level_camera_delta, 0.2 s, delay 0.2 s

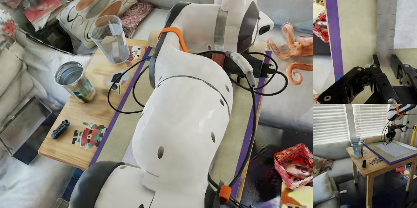R 71 699 509, -2 100 -4, -93 0 37, 25. Camera 724, -19 82 54, 97 22 0

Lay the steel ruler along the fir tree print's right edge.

R499495494501499499475
